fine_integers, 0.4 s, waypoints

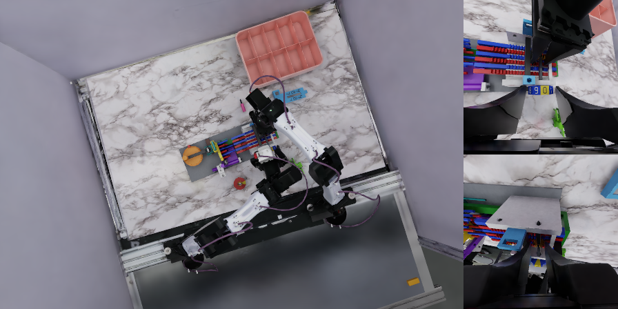R 344 -112 91, -2 15 -99, 10 -98 -15, 29. L 271 -115 100, 88 -9 -47, 7 -95 31, 60. Camera 228 49 1462, 5 -1 -100, -29 -96 0
34387,-11215,9066,-29863,-1521,244,2901,27091,-11493,10003,24830,3206,14663,6035

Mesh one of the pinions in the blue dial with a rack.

34613,-11461,10764,-29928,-1417,144,2866,26230,-11556,10075,24975,2947,14421,5704
